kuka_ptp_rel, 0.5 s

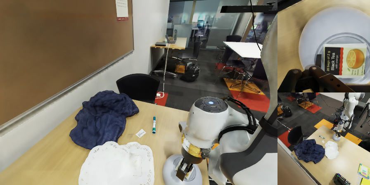R joints 18 37 -1 -143 26 178 16, 403 91 77, -3 0 -100, 43 90 -1, 77. Camera 513 365 604, 27 -79 -55, -95 -32 -1

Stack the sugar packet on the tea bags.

PTP_REL {A1 -1.32, A2 0.37, A3 -6.47, A4 8.65, A5 -2.25, A6 -8.74, A7 -3.25}
GRIP(76.6)
